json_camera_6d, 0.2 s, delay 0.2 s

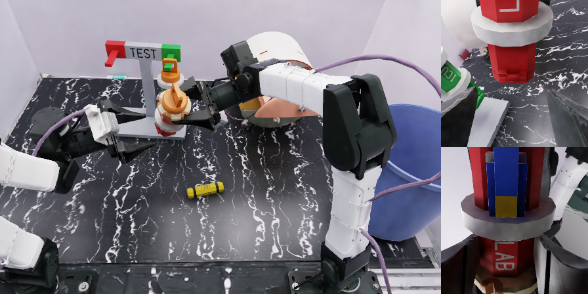R -100 -81 707, -93 37 4, 36 91 -20, 47. L -177 -40 748, 92 -29 25, 34 92 -21, 68. Camera 708, 6 -69 -72
{"right": {"position": [-0.100, -0.081, 0.707], "rotation": [0.110, 0.175, 0.978, 0.360, 0.911, -0.203], "gripper": 0.047}, "left": {"position": [-0.177, -0.040, 0.748], "rotation": [0.169, -0.275, -0.946, 0.344, 0.916, -0.205], "gripper": 0.068}}

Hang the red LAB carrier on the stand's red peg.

{"right": {"position": [-0.100, -0.081, 0.707], "rotation": [0.111, 0.177, 0.978, 0.360, 0.910, -0.205], "gripper": 0.002}, "left": {"position": [-0.153, -0.050, 0.749], "rotation": [0.208, -0.297, -0.932, 0.361, 0.909, -0.209], "gripper": 0.068}}
